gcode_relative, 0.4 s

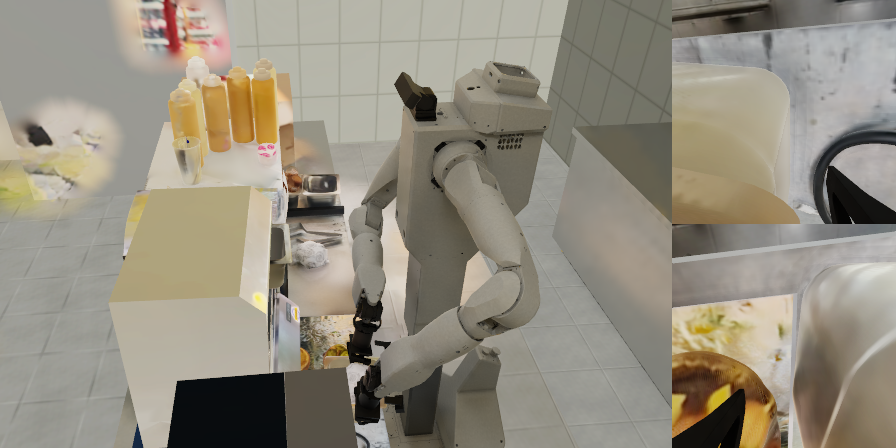R 331 324 52, 23 22 -95, 7 97 24, 54. L 334 500 58, 16 -25 -96, 14 96 -22, 53. Camera 529 1580 1467, -9 -82 -56, -99 11 0

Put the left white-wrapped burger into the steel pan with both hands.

T1 G91 G1 X-1.0 Y-6.9 Z-0.3 A-1.1 B0.1 C-0.1 S56.2
T2 G91 G1 X0.8 Y8.3 Z0.4 A2.6 B-0.1 C0.5 S56.5
